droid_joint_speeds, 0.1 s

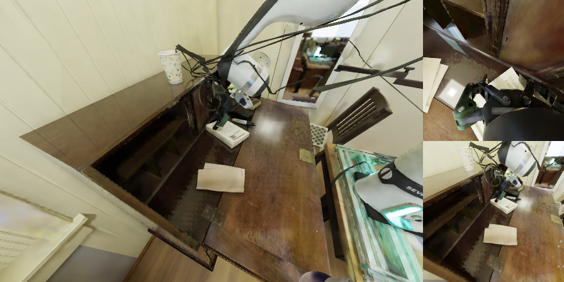R joints -6 26 -2 -117 75 157 75, 661 -71 57, 48 29 -83, 51 -86 -1, 88. Camera 413 412 454, 35 -64 -69, -90 -44 -5

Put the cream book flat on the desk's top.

[0.00, 0.00, 0.00, -0.01, 0.01, 0.01, -0.01, 0.00]
